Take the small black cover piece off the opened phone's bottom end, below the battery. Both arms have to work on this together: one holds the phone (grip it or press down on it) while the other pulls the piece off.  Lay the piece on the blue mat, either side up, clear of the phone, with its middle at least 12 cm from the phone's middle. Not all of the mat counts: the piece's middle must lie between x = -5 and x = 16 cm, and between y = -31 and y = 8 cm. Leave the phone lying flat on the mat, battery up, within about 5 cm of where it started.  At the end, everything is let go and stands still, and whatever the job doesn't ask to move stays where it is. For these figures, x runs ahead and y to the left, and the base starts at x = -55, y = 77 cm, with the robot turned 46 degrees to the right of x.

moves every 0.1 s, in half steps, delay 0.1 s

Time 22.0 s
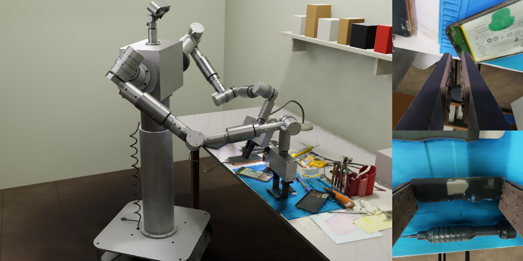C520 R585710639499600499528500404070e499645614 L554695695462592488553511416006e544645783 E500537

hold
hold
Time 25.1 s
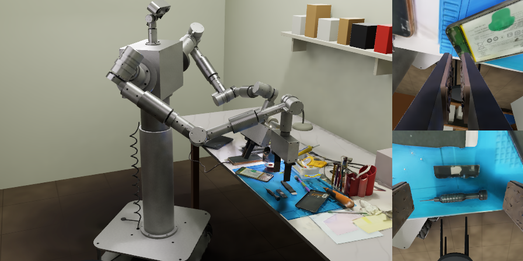C520 R585691639499600500528500404077e503641614 L554695695462592488553511416006e544645783 E500537

done
